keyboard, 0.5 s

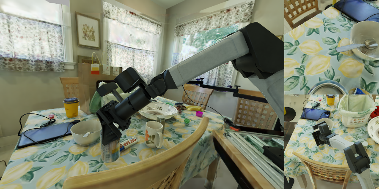R -96 232 348, -74 67 9, 12 0 99, 62. Camera 356, 1 21 98, 100 -7 0

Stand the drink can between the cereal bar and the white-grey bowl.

> a11 r6 w65 e5 x7
